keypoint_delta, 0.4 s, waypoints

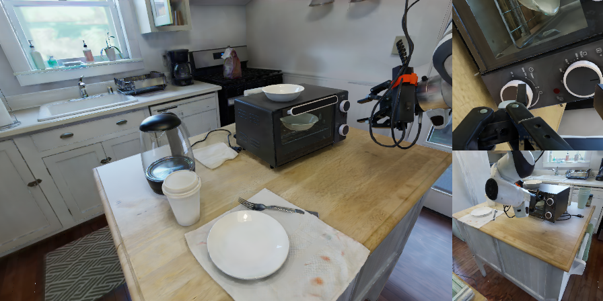R 423 247 693, -45 45 77, 14 -82 56, 61. Camera 407, -3 46 89, 100 7 0

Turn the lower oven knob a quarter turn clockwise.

R514599496486441540543460516
